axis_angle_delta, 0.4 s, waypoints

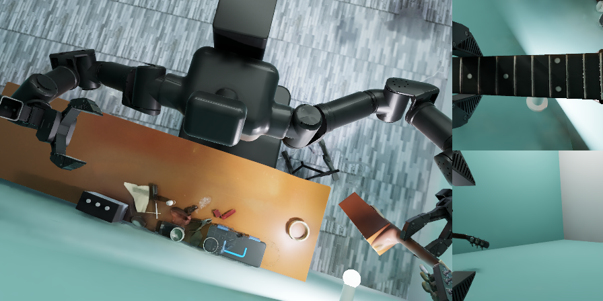R 215 -239 802, 6 88 47, 100 -4 -7, 108. L 260 571 617, 78 -61 -16, 62 78 2, 49. Camera 283 76 1494, -17 -4 -99, -25 97 0

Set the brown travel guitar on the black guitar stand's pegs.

right position: 0.0 0.0 0.0; rotation: -0.82 -0.01 0.57 0.1
left position: -7.4 5.5 -6.6; rotation: 0.24 0.53 0.81 24.0; gripper: 0.5
